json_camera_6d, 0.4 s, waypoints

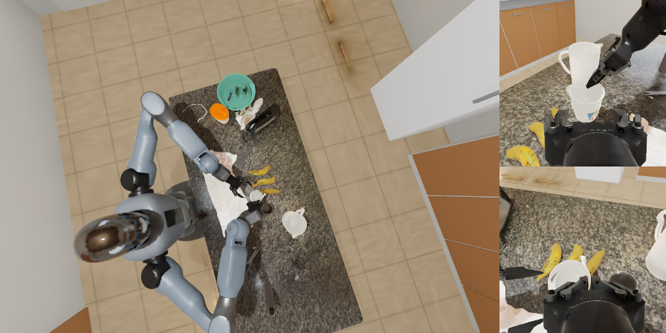R 59 196 1110, 37 -28 88, 58 82 2, 6. L -6 148 1109, 67 54 51, -58 81 -11, 74. Camera 1329, 0 -13 -99
{"right": {"position": [0.059, 0.196, 1.110], "rotation": [0.726, -0.505, -0.467, 0.578, 0.816, 0.016], "gripper": 0.006}, "left": {"position": [-0.006, 0.148, 1.109], "rotation": [0.472, 0.225, -0.853, -0.578, 0.809, -0.107], "gripper": 0.074}}

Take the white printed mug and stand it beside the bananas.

{"right": {"position": [0.058, 0.196, 1.110], "rotation": [0.726, -0.505, -0.466, 0.578, 0.816, 0.016], "gripper": 0.000}, "left": {"position": [0.033, 0.176, 1.139], "rotation": [0.478, 0.226, -0.849, -0.571, 0.814, -0.105], "gripper": 0.095}}
